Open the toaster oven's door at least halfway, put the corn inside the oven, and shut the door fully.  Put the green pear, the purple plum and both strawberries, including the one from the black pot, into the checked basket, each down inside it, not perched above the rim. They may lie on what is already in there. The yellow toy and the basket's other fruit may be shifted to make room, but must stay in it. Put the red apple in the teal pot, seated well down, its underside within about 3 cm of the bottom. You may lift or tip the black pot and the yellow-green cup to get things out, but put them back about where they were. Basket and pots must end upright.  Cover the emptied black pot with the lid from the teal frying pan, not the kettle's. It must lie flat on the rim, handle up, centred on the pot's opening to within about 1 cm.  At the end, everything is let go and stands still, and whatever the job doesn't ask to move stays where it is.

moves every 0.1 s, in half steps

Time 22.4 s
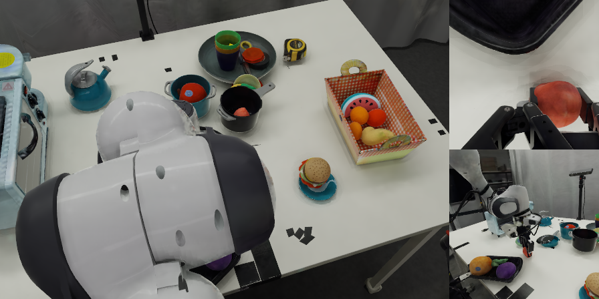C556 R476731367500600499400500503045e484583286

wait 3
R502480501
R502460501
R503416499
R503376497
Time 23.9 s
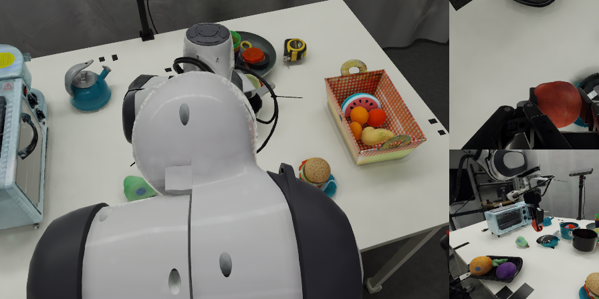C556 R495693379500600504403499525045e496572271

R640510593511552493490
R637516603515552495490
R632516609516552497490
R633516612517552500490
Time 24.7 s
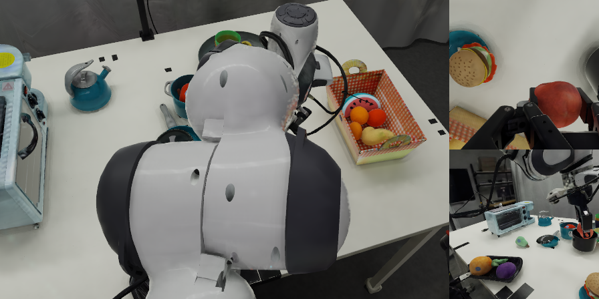C556 R536695405505599515427494568045e500584290

R640512617520552503490
R642512617520552503490
R642512616519552505490
R641512615519552505490
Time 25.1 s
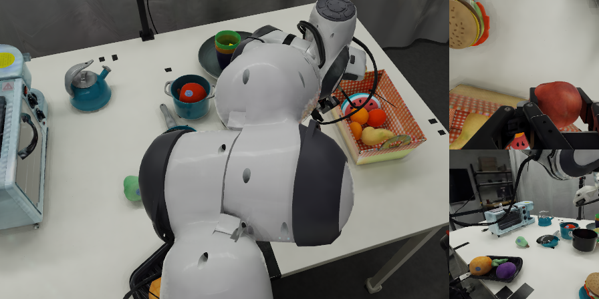C556 R557696419508597522446486583045e505594301

R628512608517548506490
R618512602516544508490
R600510591514538508490
R587510582512534507490
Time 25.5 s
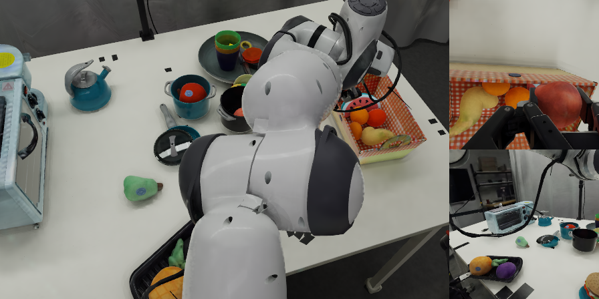C556 R574697430511596526465479591045e513607309

R568508570511528506490
R552504560511522506490
R532502544509514505490
R518500530507510505490
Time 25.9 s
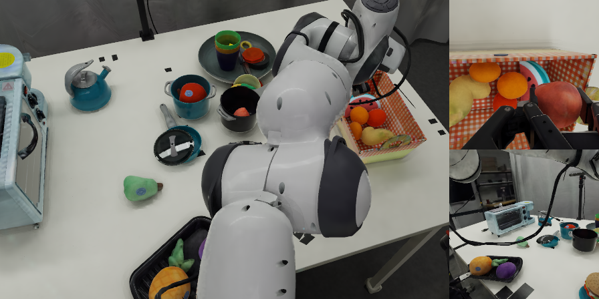C556 R582698436512595528473476593045e518617313

R509498521505506504490
R503496514505506504490
R502494511505506504490
R503496510503506503490
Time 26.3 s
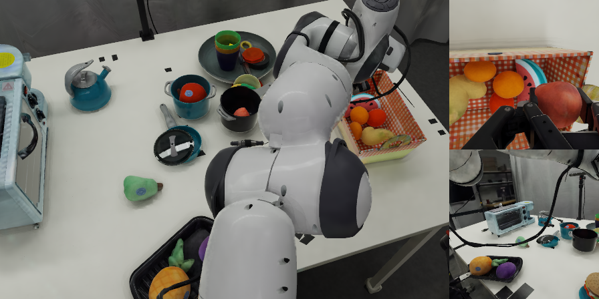C556 R582698438512595529475475593045e519619313

R504498506
R505500504
hold
hold
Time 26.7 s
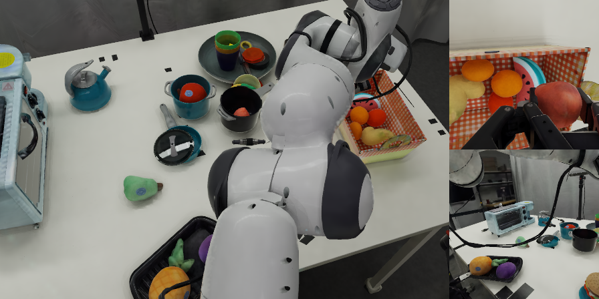C556 R583698439512595529476474594045e520620313

hold
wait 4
R499512502503500499490
R502526507504502500490
R504552512507504498490
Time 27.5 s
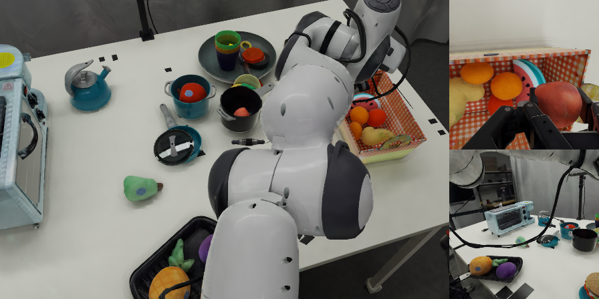C556 R582699439511595530477474594045e520621314

R508570518511506498490
R511560517510504497490
R510560512508504496490
R509550510508502496490
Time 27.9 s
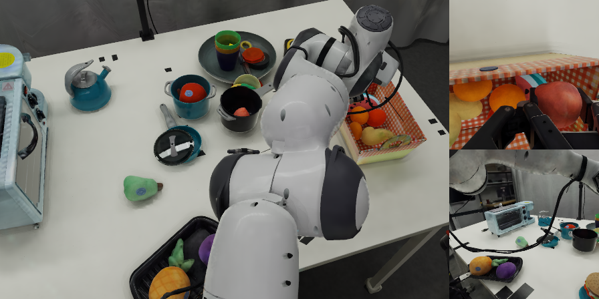C556 R583709440512594531479472593045e521626315

R508542512508502496490
R507536509508502496490
R507530509505500498490
R508524507
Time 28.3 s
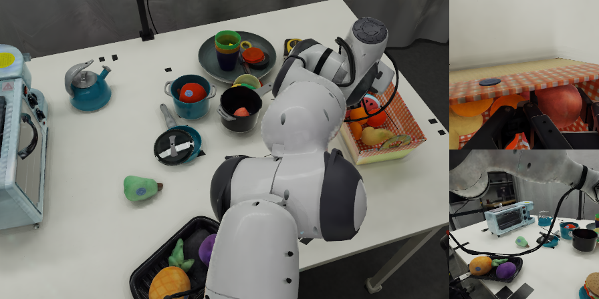C556 R583716440512594532479471593045e521629316

R507520509505500498490
R507516509506500496490
R507516509506500496490
R505516508506500496490
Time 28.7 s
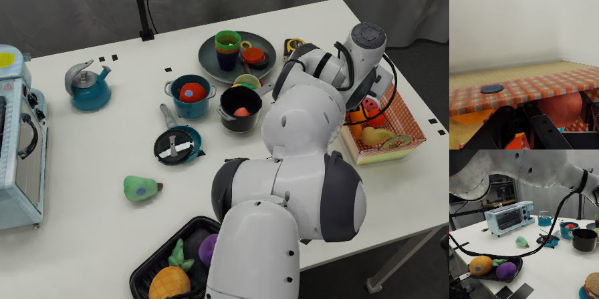C556 R583718440512594532479471593045e521630316

R505514508505500498490
R505510508
R507504509
R507500509506500496490
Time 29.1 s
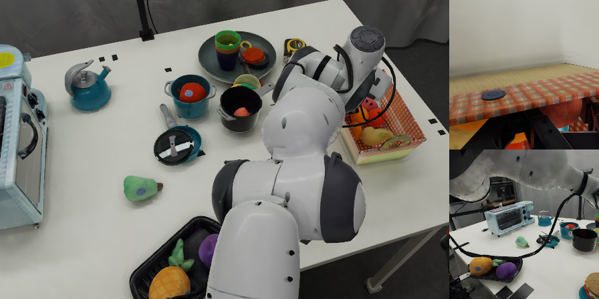C556 R583720440512594532480471593044e522631316

R507498509506500496490
R505498508505500498514
R505500508505500498513
R504500506503500497513
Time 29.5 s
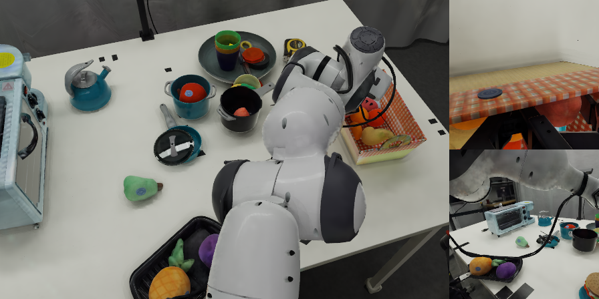C556 R583720441512593534480469593054e522632316

R503502503503500499506
hold
hold
hold
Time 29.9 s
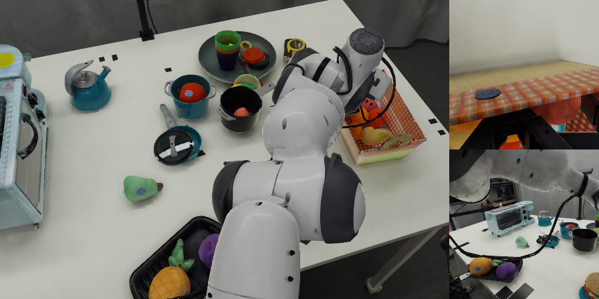C556 R583720442513593534480468593057e522632316

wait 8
R501482498
R501464498
R499424497
R499388497
R484364475494496500500
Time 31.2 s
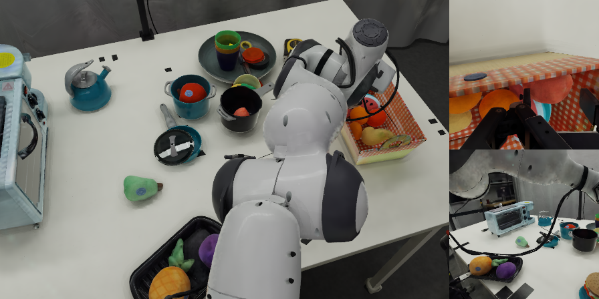C556 R584711444513592537480465592057e521628315

R470356448490492498500
R443392406482486496500
R417434368476482495500
R397478342474478496506
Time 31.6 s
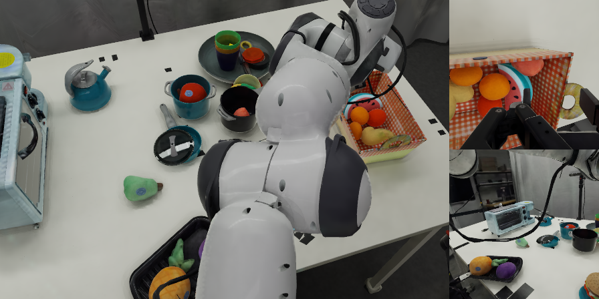C556 R577694439511593536474468591058e516612310

R388504325474478496506
R390514320476476495508
R394514317477476493500
R397510318479474494505
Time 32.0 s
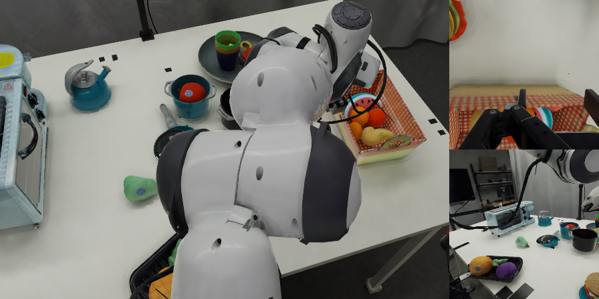C556 R561697420509596527464478590066e507595301

R399504319481474495500
R400502322482474497505
R402500324484474498500
R402500329485474499500
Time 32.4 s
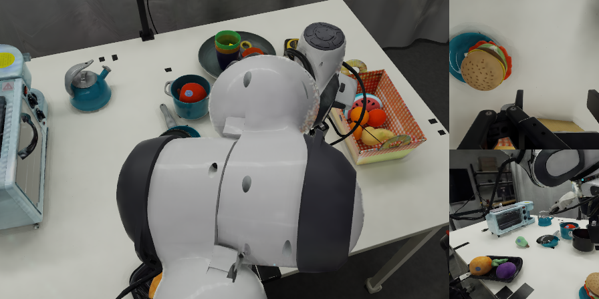C556 R546699400507598520453486587072e502583289

R403500331485474499500
R404502334485474499505
R405502338487474500505
R406500341489476500506
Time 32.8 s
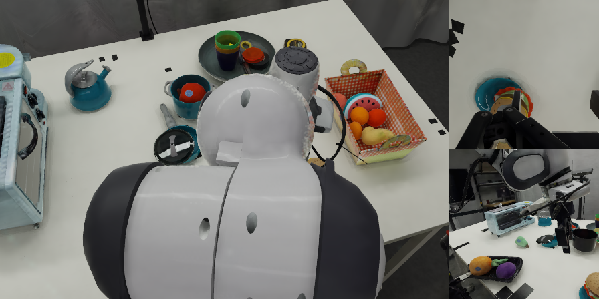C556 R531701380505599513440492580077e501574275

R407500343489478500500
R407500345489480500500
R406502347490480503500
R403502350490480503505
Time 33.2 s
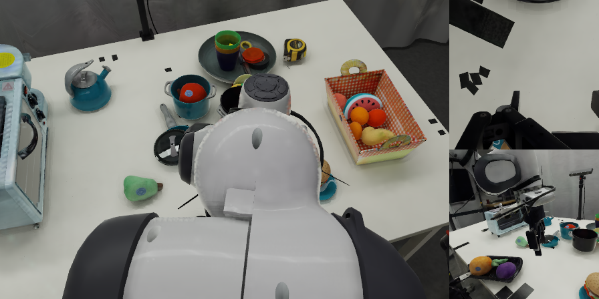C556 R517703361503600507431497572079e503568262

R404502353490480503505
R410500364492482504506
R418500371492484504500
R433498387492488504500
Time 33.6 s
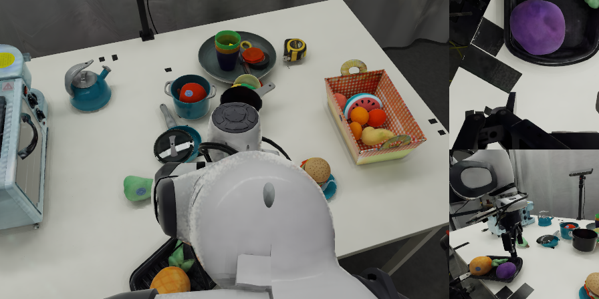C556 R503704344500600503423498564086e506566250

R444498400493490502500
R458496418494492500500
R468496430494494500500
R482494451494498498500
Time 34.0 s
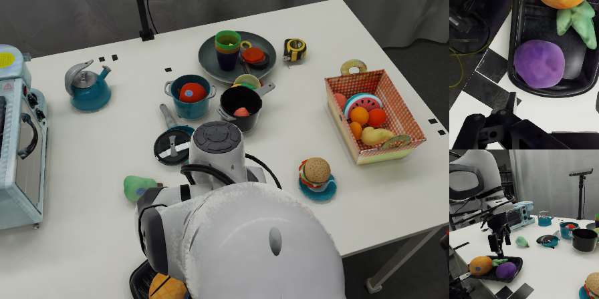C556 R495705334499600501420498560086e507565243

R494494466
R501494475
R503496480
R503496480
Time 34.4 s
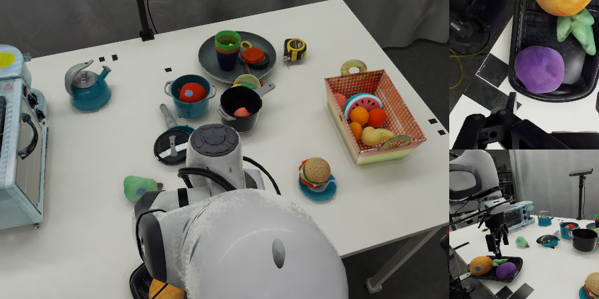C556 R495705333499600500420499559086e508565241

R503498480
R502496484
R500496487
R502498494
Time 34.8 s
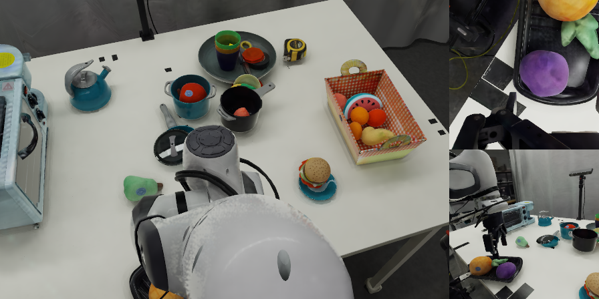C556 R495704331500600499420501560086e508565240

hold
hold
hold
hold
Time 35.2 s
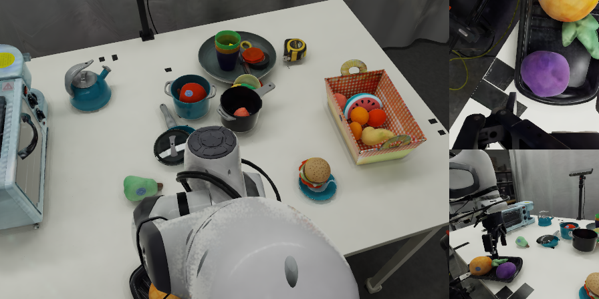C556 R495704331500600499421500561086e509565239

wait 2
R499516502500494500500
R499530502500492500500
R499556502500486500500
R500578504502482501500
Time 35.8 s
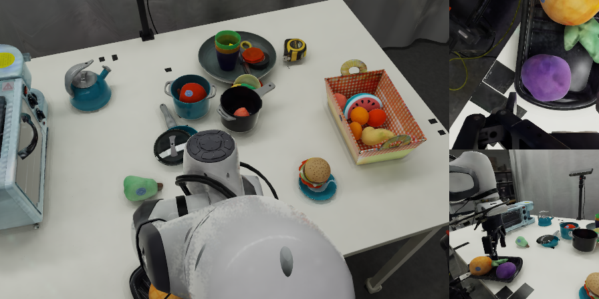C556 R495707330500600499419501558086e508565242

R502570507502484501500
R502572507502488501500
R500566511501492503500
R500560513501494503500
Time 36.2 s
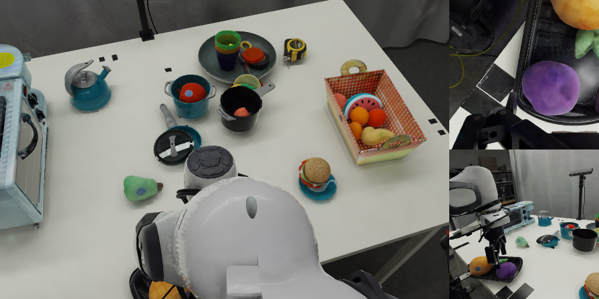C556 R495716329500600498416501554086e505566250

R502556511
R503548514
R503542514
R505536515
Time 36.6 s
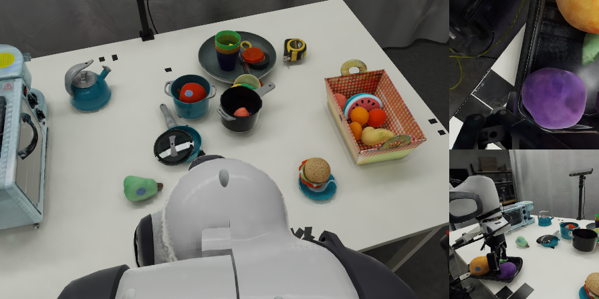C556 R494722328500600498416501553086e501567257

R504532517
R504530517
R502528518
R502526518
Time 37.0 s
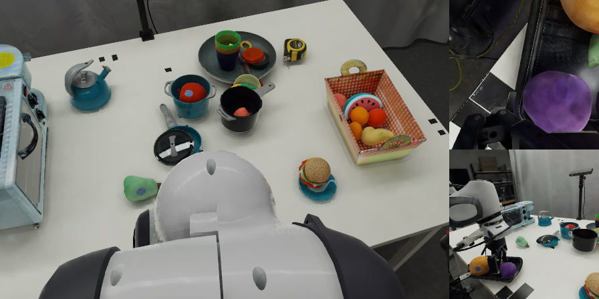C556 R495725328500600498416501554086e500568260

R502520518
R502516518
R500512517
R500510517
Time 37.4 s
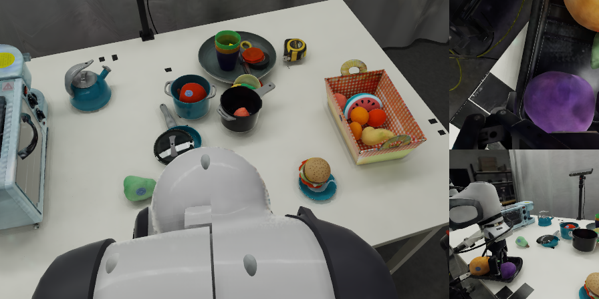C556 R495726328500600498416501553086e499568262

R498510516504498501460
R498510516504498501460
R501510513502498501460
R503508510501500498460
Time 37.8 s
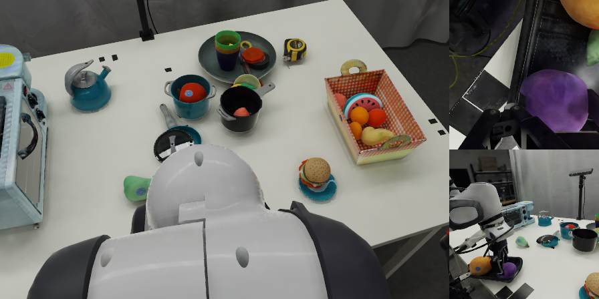C556 R494726330499600499415500553066e498569263

R505506504501500498460
R506506502501500498460
R506504500500502500460
R507504498
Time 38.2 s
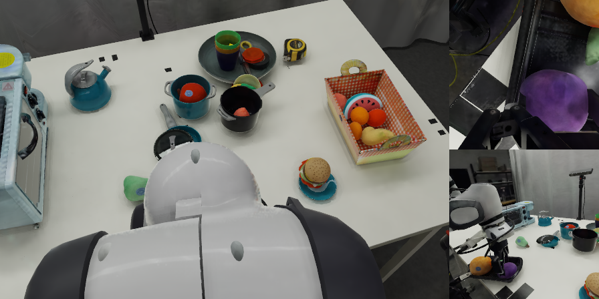C556 R494727331499600499415500553066e497569264

R507502498
R507502498
R507502498
R507502498
R505502498
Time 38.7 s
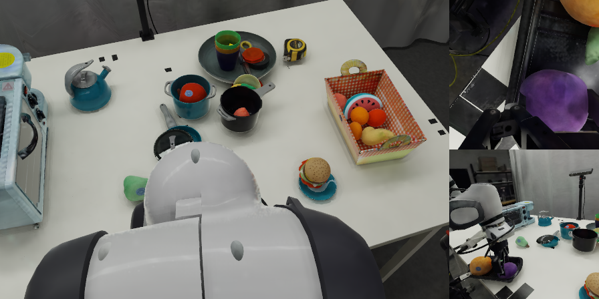C556 R494727331499600500415500553066e497569264

R505502498
R505502498
R505502498
R505502498
R505502498
R503502497
R503502497
R503484497
R501466496
R501420496
R500378494
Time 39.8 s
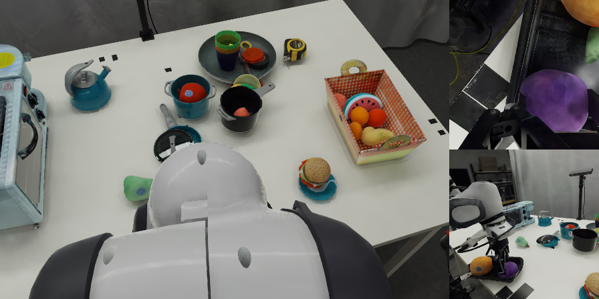C556 R495724331500600499414501552066e499568261

R506338500
R516312504504508501490
R547326522506514500490
R575352539507520498490
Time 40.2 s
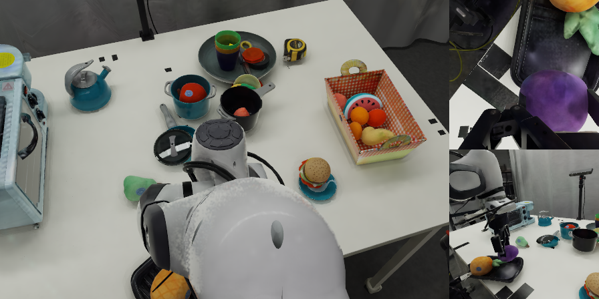C556 R498703336499600500416499554066e508565244

R602404558506524496490
R621448571505528493490
R632480582503528493490
R635498589501528492490
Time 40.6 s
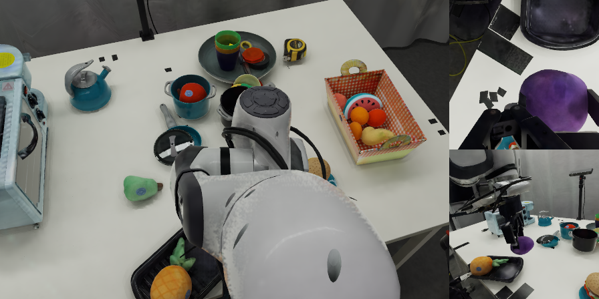C556 R515693347500600505424497565066e509566243

R636504598501526492490
R631506607504526495490
R629506611504526495490
R630504613506526496490
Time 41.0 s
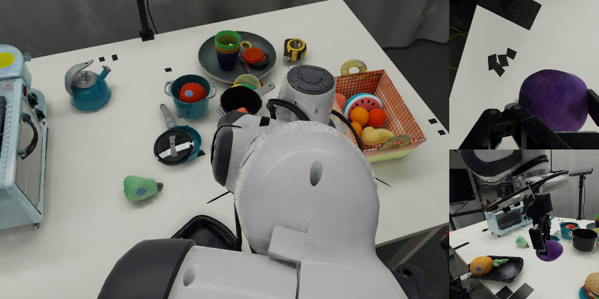C556 R535695361502600507435496576066e507568258

R630502613506526496490
R632502614506526496490
R632500614506526496490
R632500614506526496490
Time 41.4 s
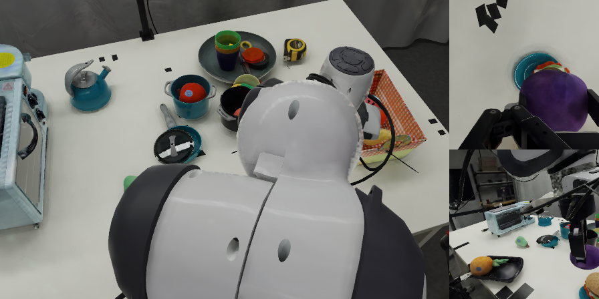C556 R555696376505599511446494584065e506574275

R630498613507524498490
R628496614506524500490
R623494615506524500490
R623490617506524502490
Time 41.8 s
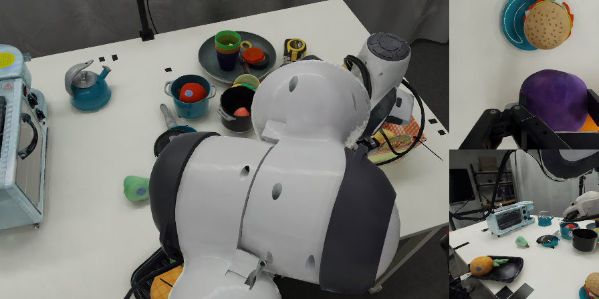C556 R575698390509599515458490590065e510584290

R620490618506524502490
R620488618506526502490
R613488613506526502490
R604486610507526503490
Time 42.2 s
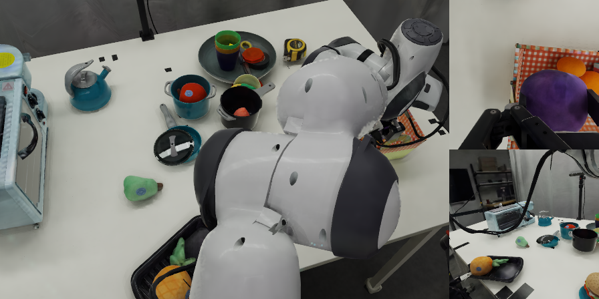C556 R594700404510598517468487594065e518598302

R587484599507524503490
R573480590506522502490
R555476574503518503490
R542470565503514503490
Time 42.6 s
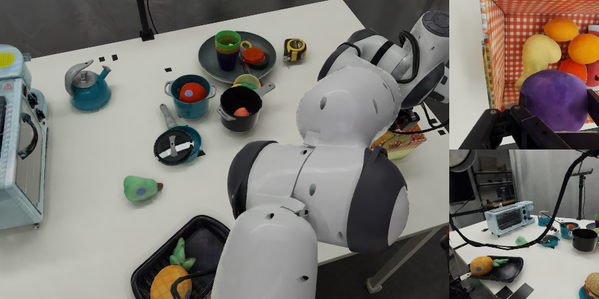C556 R606702414511598519476484596065e527612308

R522468549504512501490
R508466535502508501490
R495464524502506501490
R489462517501506503490
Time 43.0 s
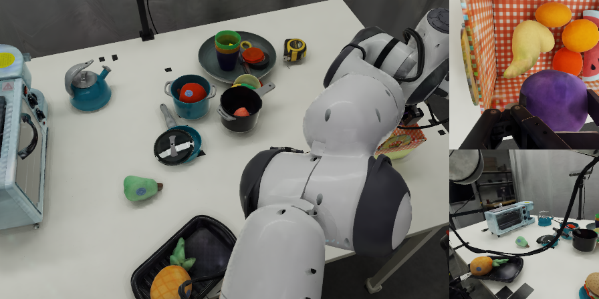C556 R610703418511597520477483596065e531619309

R489460513501506503490
R488460508499506502490
R492464505
R496476500
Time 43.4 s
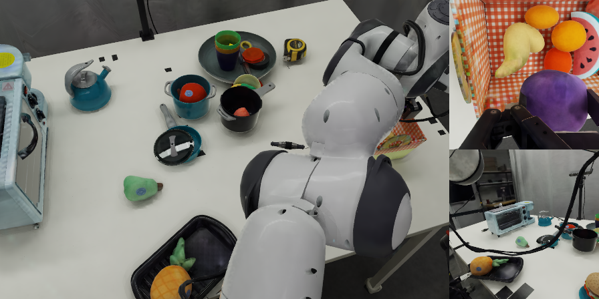C556 R608699420510597521480482596065e531619309

R500486494
R502494490
R504498491
R502498490
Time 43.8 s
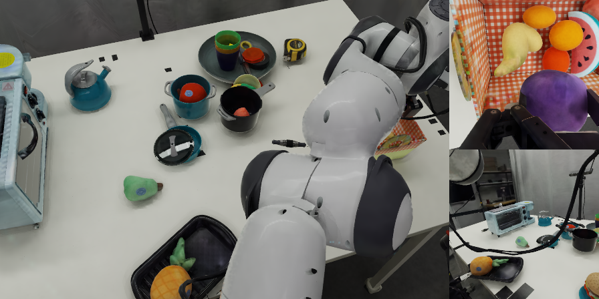C556 R608698420510597520480482596065e531619309

R501498492
R498500493
R498500495
R497502497
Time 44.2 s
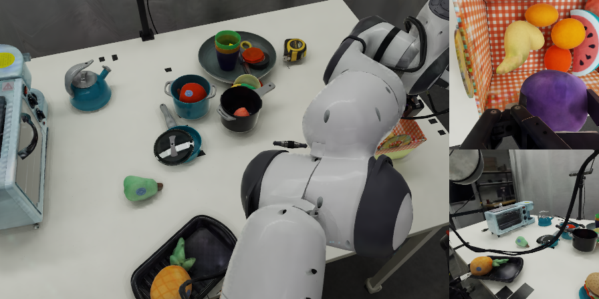C556 R609698419511597520480483596065e531619309

R495502496
R494502498
R496500499
hold
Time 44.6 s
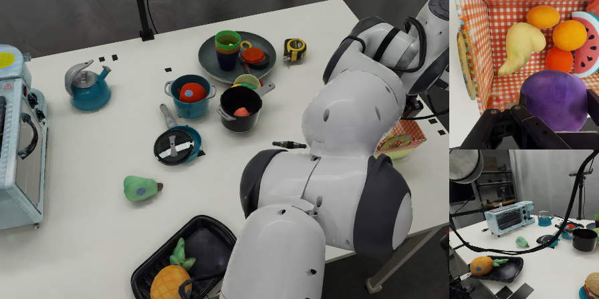C556 R608698419511598519480483597065e531618309

hold
hold
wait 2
R501516503
R501530503
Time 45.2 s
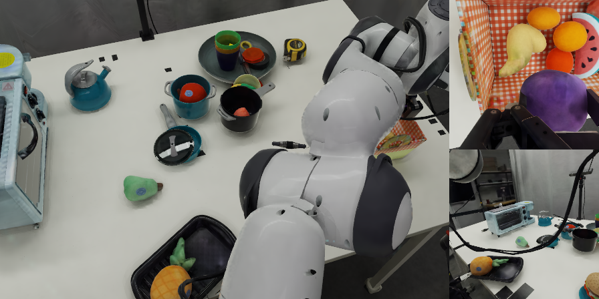C556 R608698418511598519480484597065e530618309

R503558503
R504578506
R505570510
R505572515
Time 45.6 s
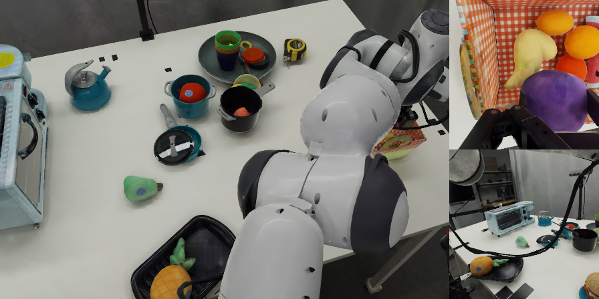C556 R608706417511598517481485597065e530620310

R504564517
R504558518506498500490
R504552518506498500490
R506546519506498500490
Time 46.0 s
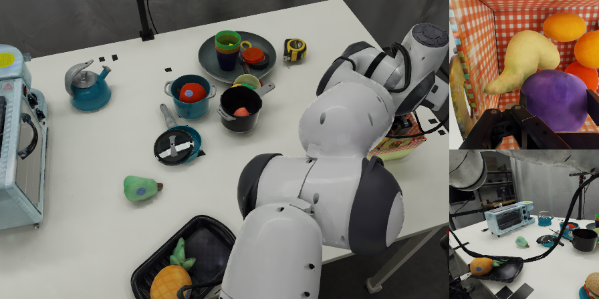C556 R607714417512598517481486597065e530623311

R506540517507498503490
R506534517507498503490
R507532520507500503490
R507530520507498503490
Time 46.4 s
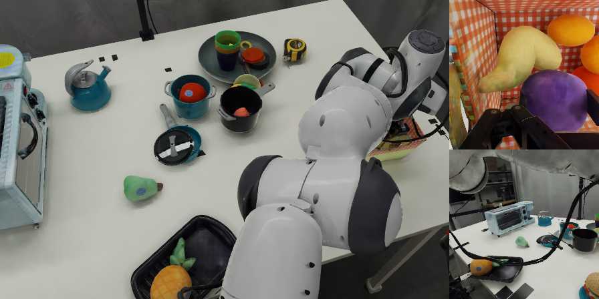C556 R607717416512598516481486597065e530624311

R507530520507498503490
R507528522508498501490
R509522522508498501490
R507518522508500501490
